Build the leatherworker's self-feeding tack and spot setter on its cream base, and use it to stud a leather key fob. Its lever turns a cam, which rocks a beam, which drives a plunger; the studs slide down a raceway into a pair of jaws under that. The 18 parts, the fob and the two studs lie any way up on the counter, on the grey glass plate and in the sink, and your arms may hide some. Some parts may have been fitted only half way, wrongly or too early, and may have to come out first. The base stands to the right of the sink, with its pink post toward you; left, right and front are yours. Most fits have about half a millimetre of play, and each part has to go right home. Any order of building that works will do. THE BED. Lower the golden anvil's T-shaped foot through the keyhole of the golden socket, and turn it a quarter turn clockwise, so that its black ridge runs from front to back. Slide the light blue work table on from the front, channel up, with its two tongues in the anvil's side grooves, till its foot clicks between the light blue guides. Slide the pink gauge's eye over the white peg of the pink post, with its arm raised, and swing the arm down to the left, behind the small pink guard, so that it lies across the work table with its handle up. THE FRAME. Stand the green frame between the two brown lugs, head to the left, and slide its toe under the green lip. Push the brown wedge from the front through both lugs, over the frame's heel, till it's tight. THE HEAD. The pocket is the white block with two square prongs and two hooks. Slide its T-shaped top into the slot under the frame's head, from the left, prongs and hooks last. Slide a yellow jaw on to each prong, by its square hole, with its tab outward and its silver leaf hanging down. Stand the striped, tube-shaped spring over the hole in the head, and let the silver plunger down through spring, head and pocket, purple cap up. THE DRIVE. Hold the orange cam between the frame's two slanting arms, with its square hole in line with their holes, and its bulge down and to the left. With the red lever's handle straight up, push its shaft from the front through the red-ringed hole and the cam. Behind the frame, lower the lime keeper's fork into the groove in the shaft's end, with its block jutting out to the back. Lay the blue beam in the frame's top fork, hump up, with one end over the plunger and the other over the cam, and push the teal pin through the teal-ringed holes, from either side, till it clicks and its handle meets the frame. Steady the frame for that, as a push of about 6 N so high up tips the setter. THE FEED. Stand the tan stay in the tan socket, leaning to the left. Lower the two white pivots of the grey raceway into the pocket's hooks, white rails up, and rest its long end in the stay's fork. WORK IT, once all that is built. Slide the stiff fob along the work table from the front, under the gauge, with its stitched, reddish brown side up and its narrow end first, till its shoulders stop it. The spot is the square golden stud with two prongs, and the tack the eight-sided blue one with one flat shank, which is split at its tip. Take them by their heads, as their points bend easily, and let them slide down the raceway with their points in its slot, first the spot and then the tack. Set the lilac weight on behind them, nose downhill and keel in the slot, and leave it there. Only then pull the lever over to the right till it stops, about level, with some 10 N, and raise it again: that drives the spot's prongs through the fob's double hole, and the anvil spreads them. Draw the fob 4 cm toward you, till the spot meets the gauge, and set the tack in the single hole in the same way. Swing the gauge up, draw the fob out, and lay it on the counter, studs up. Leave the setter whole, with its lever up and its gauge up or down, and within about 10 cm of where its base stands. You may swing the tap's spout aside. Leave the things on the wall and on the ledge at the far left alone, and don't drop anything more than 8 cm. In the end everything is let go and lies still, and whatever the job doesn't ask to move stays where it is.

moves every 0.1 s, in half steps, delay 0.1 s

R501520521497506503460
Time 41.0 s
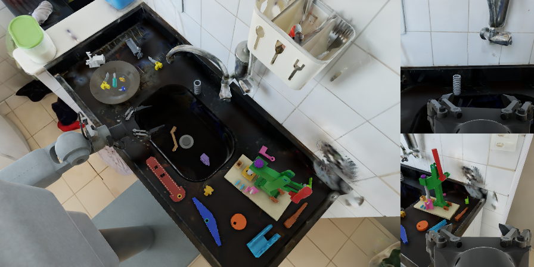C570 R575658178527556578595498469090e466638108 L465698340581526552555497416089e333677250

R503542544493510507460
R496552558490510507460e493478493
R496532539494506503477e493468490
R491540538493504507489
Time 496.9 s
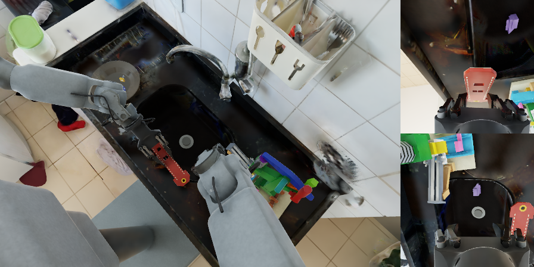C570 R504692300492591541426523436069e533568199 L475709300555564446577485561038e349633345

R457502483519506509500 L525444539520504495490
R474504486510504507500e507512475 L517464525513502496490
R481502488507502505500e503506483 L513472520510500496490
R485498495510502502500 L511474520510502499490
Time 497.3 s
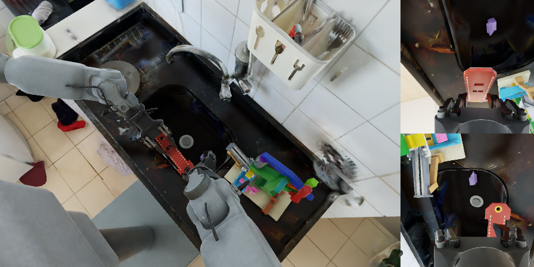C570 R497692298489585551423526441069e536572191 L479701306556569453578477558038e349631346

R479500492510502505500 L515470522510502499490
R485502492508502503500 L515474519509500497490
R489500494507502502500 L511480512507500496490e505482506
R489500494 L508482509506502497490e505482506
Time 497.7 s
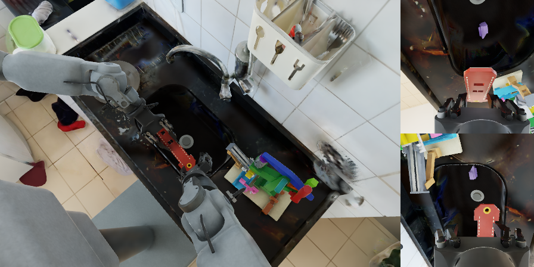C570 R494691297488582557422528444069e536573188 L480697310556571457578473556038e350629347

R493500495504502502500 L505486509
R494500497 L505488509504500499490
R493502495504502502500 L507488510
R494500497506502503500 L507486507504502499490
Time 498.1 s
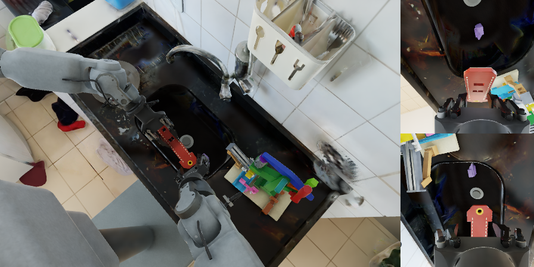C570 R492691296488580559422529445069e537575187 L481695311556572459578471555038e350627347

R496502496 L507488507
L505490506
L504494504e503490503
L504496504e503490503
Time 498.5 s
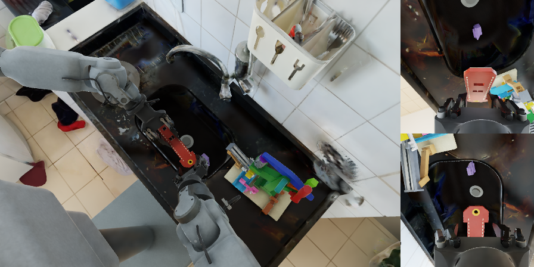C570 R491691296488579560421529446069e537576186 L482694312555573459579470554038e351627348

L503498503
L503498503
hold
hold
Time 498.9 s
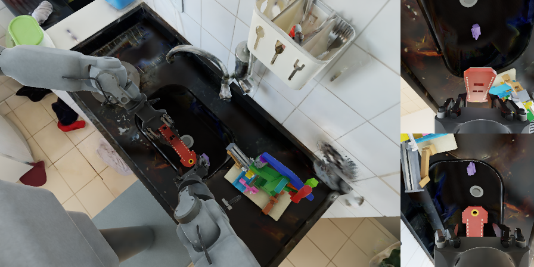C570 R491691296488579561421529446069e537576186 L482693312556573460579470554038e351626348

hold
hold
R498516513
R495528521
